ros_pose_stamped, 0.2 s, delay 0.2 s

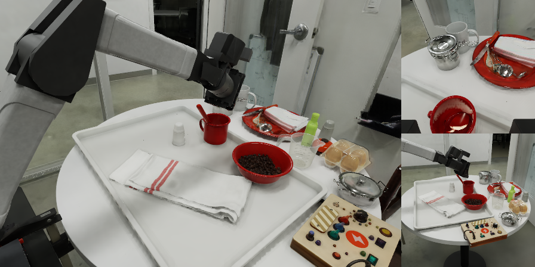R 604 39 162, 80 37 -47, 36 -93 -12, 31. Camera 83 -366 449, 63 59 -50, 70 -71 4
pose: {position: {x: 0.6039, y: 0.0391, z: 0.1619}, orientation: {x: -0.848, y: -0.127, z: -0.494, w: 0.144}}
gripper: {position: 0.0305}

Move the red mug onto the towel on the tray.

pose: {position: {x: 0.6156, y: 0.0416, z: 0.1345}, orientation: {x: -0.852, y: -0.140, z: -0.477, w: 0.163}}
gripper: {position: 0.0315}
